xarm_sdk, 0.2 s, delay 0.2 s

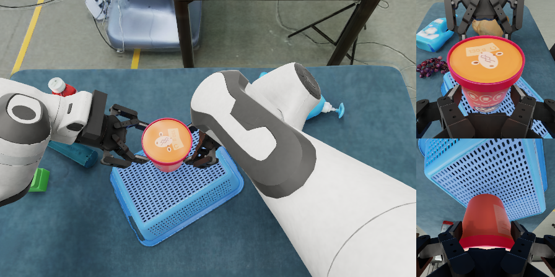R 514 18 212, -2 64 -77, -100 -2 1, 70. L 514 119 225, -2 -74 -67, -100 1 2, 70. Camera 267 -50 843, 38 3 -92, 0 -100 -3
right.set_servo_cartesian([513.7, 17.9, 211.7, 178.9, 40.1, -89.6])
right.set_gripper_position(698)
left.set_servo_cartesian([513.7, 118.6, 224.5, 178.5, -48.0, -89.5])
left.set_gripper_position(700)

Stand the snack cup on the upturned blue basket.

right.set_servo_cartesian([442.6, 18.3, 221.9, 180.0, 42.1, -89.4])
right.set_gripper_position(702)
left.set_servo_cartesian([442.7, 106.5, 226.4, 180.1, -45.3, -89.5])
left.set_gripper_position(698)
